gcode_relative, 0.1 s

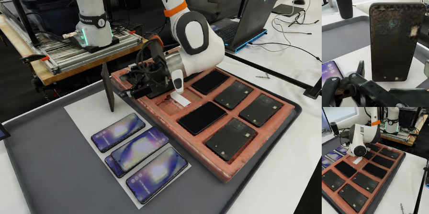R 437 -208 92, -60 -73 -33, -77 64 0, 88. Camera 858 -480 466, -47 54 -69, 74 67 2

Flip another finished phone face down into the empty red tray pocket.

G91 G1 X-2.1 Y-2.8 Z-1.4 A0.0 B0.0 C0.0 S87.6
